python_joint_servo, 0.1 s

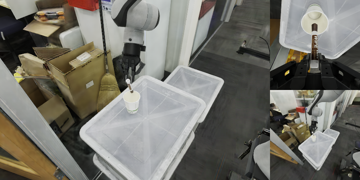R joints -14 40 2 -96 30 113 -5, 601 -32 233, -19 52 -83, -94 -34 0, 17. Camera 227 410 727, 44 -56 -70, -82 -58 -5
arm.servo_j([-0.251, 0.705, 0.034, -1.676, 0.516, 1.978, -0.090])
arm.gripper.move(0.017)

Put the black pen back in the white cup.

arm.servo_j([-0.250, 0.710, 0.033, -1.673, 0.513, 1.980, -0.090])
arm.gripper.move(0.000)
